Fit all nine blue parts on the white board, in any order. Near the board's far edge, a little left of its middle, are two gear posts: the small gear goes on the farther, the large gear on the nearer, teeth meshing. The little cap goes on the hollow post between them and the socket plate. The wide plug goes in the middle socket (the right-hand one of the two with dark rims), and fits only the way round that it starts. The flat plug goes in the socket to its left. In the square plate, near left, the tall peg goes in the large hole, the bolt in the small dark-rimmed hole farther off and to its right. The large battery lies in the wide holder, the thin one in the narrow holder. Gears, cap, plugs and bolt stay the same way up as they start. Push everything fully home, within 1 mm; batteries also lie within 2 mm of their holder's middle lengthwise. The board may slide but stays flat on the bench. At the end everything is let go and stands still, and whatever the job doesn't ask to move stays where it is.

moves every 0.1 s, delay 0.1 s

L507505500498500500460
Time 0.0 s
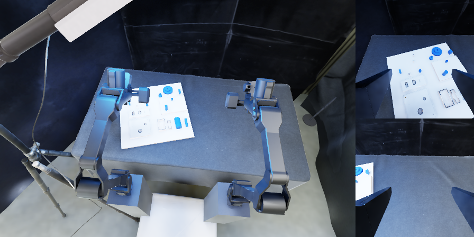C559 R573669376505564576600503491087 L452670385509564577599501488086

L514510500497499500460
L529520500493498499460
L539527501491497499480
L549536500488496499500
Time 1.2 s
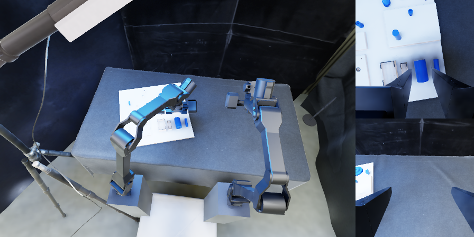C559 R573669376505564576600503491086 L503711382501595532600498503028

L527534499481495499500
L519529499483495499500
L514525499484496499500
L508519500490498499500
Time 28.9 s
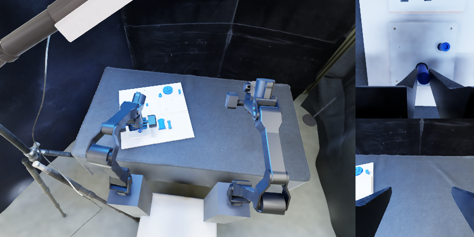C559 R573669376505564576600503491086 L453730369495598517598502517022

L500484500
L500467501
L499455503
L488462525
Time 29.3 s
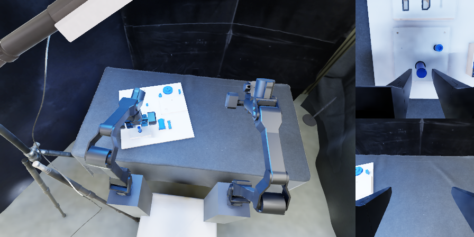C559 R573669376505564576600503491086 L453721369495598517599502517028

L477478545501500500500
L472491558
L473496558501499500500
L472499558
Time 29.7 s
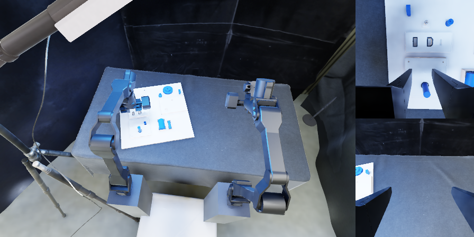C559 R573669376505564576600503491086 L445713387495598518598501518028

L472498559501499500500
L477511548
L482524538502499500500
L490532522
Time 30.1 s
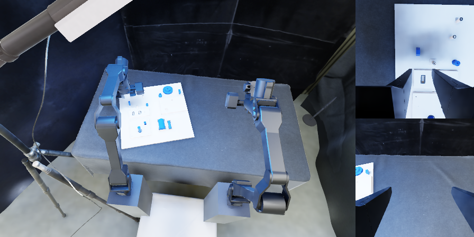C559 R573669376505564576600503491086 L435716409495598519598501520028

L495530512
L499522504
L500516501501499500500
L500507501
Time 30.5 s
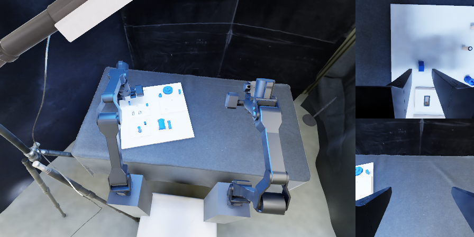C559 R573669376505564576600503491086 L434727413495598520598501520028

L500502500
hold
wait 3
L499504500500501500500
L499509501
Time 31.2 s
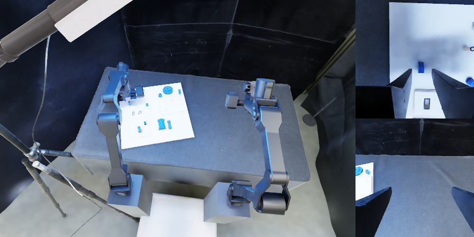C559 R573669376505564576600503491086 L434729413495598521598501521028

L499511501
L499511501
L500508501
L500506500
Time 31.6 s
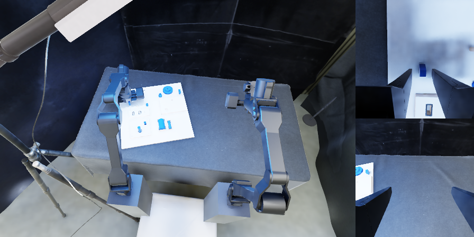C559 R573669376505564576600503491086 L433733413495598521598501520028

hold
hold
hold
hold
L500500500500501500472
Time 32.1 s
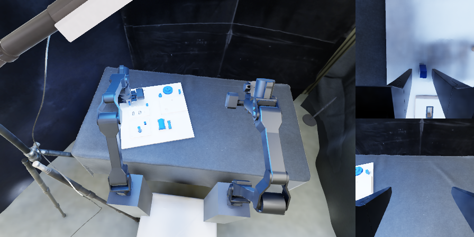C559 R573669376505564576600503491086 L433733413495598521598501520028

L500500500500501500472
L500500500500500500486
L500500500499500500494
L500500500500500500494
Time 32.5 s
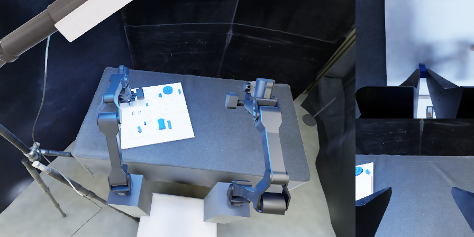C559 R573669376505564576600503491086 L434734413495598521598501519007

L500500500500500500494
L500494499
L501488498
L507485486498501502494
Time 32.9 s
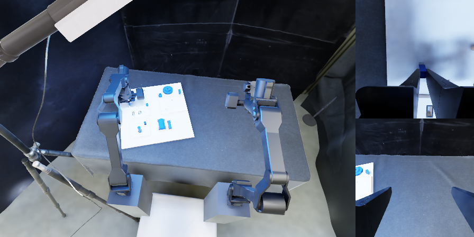C559 R573669376505564576600503491086 L434732413495598520598501519007

L513486473496501504494
L517490465495501505494
L517493464495501506494
L512501473496501505494
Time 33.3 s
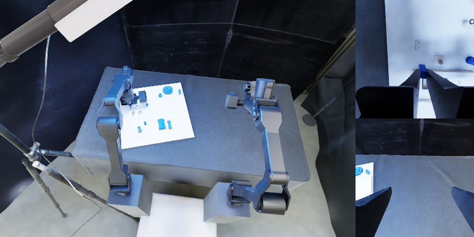C559 R573669376505564576600503491086 L438727402490598516598507518007

L508507482497501504494
L502510491
L501509498
L500505501
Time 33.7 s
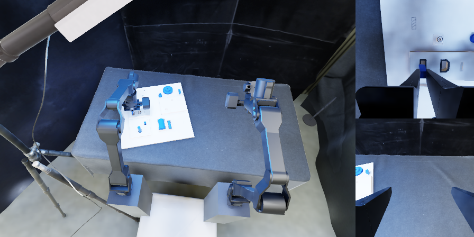C559 R573669376505564576600503491086 L441730395486598513598512516007

hold
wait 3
L500502500
L500504501
L501504501
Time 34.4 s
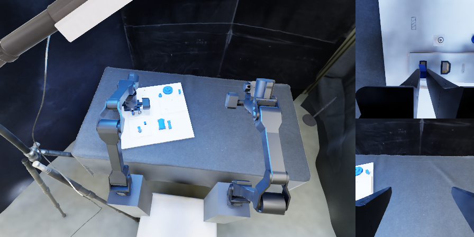C559 R573669376505564576600503491086 L441731396486598513598512516007

L501502501
L501502501501500499494
L502502502
L501502501504500496494
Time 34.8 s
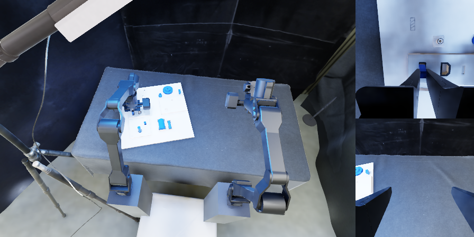C559 R573669376505564576600503491086 L441731396486598514598512516007

L500502499506500492494
L498504499506500492494
L498503499505500495494
L499505499503500498494
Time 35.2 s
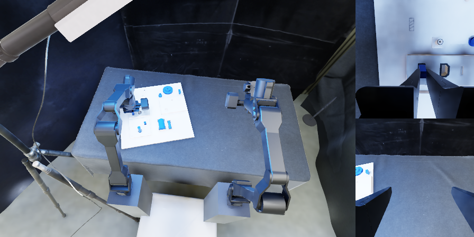C559 R573669376505564576600503491086 L441733396495598520598502518007

L500506500
L500503501
L500502499
L500502499
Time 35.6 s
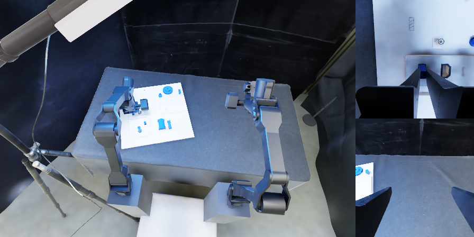C559 R573669376505564576600503491086 L441734396496597522598500518007

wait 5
L500501500499500500523
L500499500499500500523
L500492500499500500520
L500482500
L505468502502500500500
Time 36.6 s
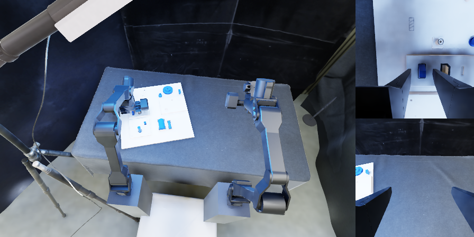C559 R573669376505564576600503491086 L441732396496598521598500518029

L509457505503500500500
L530471518505500500500
L548491530506500501500
L558503535508501501500
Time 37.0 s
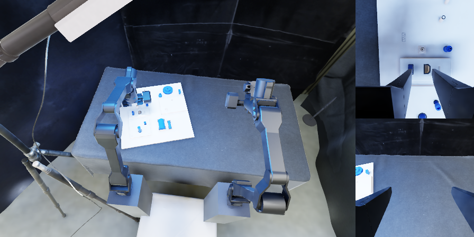C559 R573669376505564576600503491086 L449721401496596526599500517028

L556504536509500501500
L555505536509500502500
L557505535509500502500
L556504535510500502500
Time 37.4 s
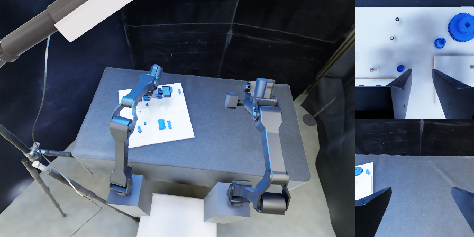C559 R573669376505564576600503491086 L472723415494593537599500516028

L556503535510500501500
L552502532510500501500
L546503530510500502500
L536504524509500502500
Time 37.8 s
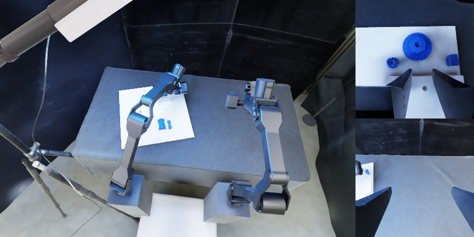C559 R573669376505564576600503491086 L494726428492586550599500515028

L530502520508500501500
L519502513506499501500
L512503508506499501500
L505502504503500501500
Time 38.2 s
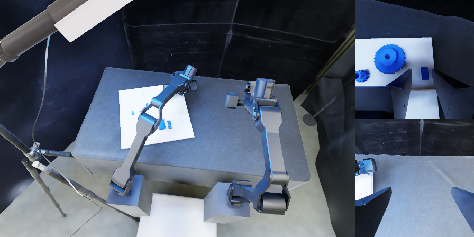C559 R573669376505564576600503491086 L505728434490581558599501515028

L501500502
hold
hold
hold
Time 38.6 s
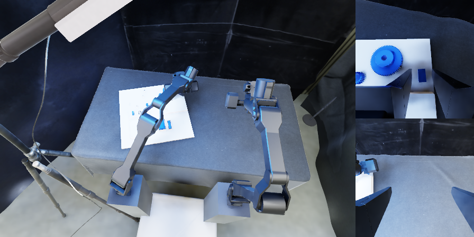C559 R573669376505564576600503491086 L506728435490580560599501516028

L501503500
L501508499
L501511499
L501511500
L500507501
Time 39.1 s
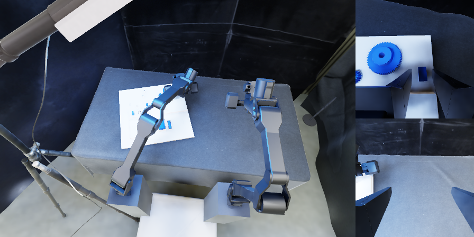C559 R573669376505564576600503491086 L506731435490580560599501516028

L500505500
L500503499
hold
hold
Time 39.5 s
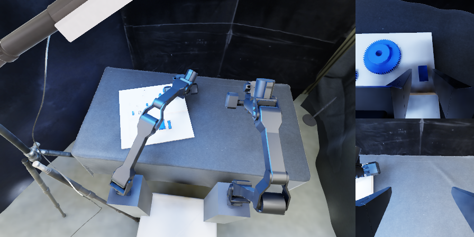C559 R573669376505564576600503491086 L506734435490580560599501516028

hold
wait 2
L500499500501500500471
L501500500500500500471
L500501500500499500485
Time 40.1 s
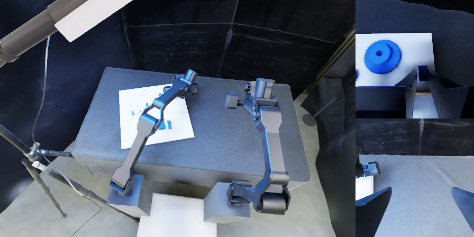C559 R573669376505564576600503491086 L506733435490579560599501516012

L500500500500500500491
L500501500500500500491
L500499501500500500491
L500492500
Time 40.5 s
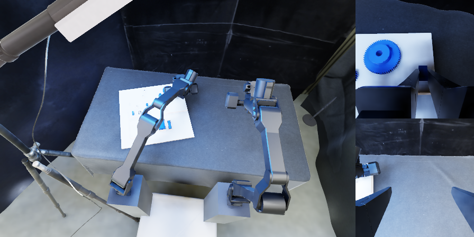C559 R573669376505564576600503491086 L506733435490579560599501516009

L500484500
L489478492
L479474485500500499491
L460488473499500498491
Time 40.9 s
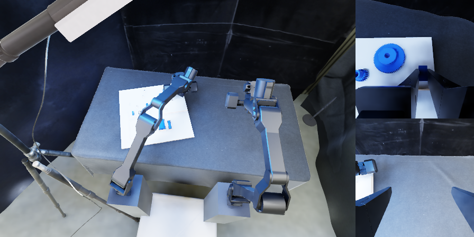C559 R573669376505564576600503491086 L504727433490580560599501516009

L448501465499500498491
L442508461499500497491
L442508460499500497491
L443507461499500497491
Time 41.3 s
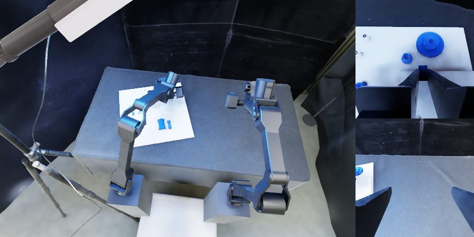C559 R573669376505564576600503491086 L483726419492581558599497517009

L444507461499500498491
L449506465498499498491
L455505469498500497491
L465504476
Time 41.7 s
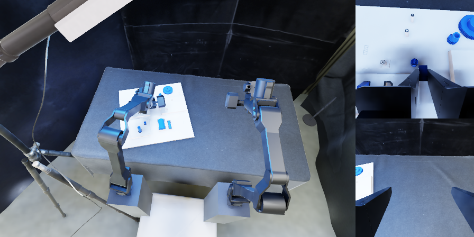C559 R573669376505564576600503491086 L460728405495582556598494518009

L471504480499500498491
L483504487
L490505494
L498504498
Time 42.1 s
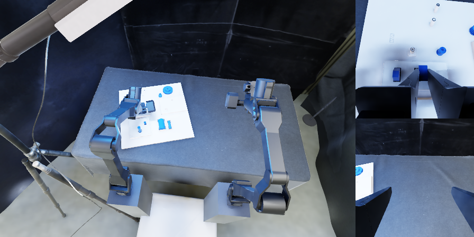C559 R573669376505564576600503491086 L450730398497583555598491518009

hold
hold
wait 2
L501502500
L501504500
